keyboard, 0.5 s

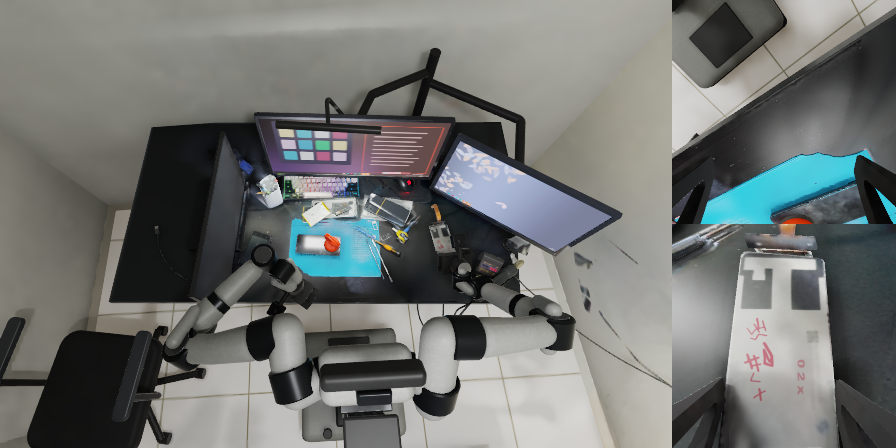R 388 1216 386, -11 71 69, 99 0 16, 69. L -133 1125 226, -1 100 -1, -83 -1 56, 89. Camera 1248, -1 93 38, 100 1 0

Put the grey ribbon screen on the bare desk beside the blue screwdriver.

R> f14 w1 z21
